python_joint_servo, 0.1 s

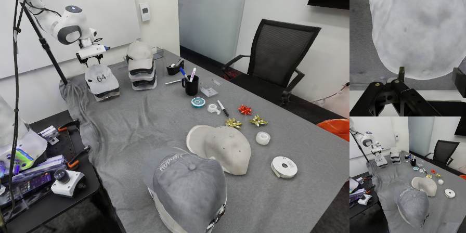R joints 17 20 27 -131 24 163 -69, 420 430 164, 3 38 -92, -100 7 -1, 70. Camera 265 -715 617, 40 63 -67, 81 -58 -6
arm.servo_j([0.295, 0.342, 0.466, -2.284, 0.424, 2.851, -1.207])
arm.gripper.move(0.070)

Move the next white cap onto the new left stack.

arm.servo_j([0.300, 0.338, 0.461, -2.298, 0.443, 2.870, -1.229])
arm.gripper.move(0.069)
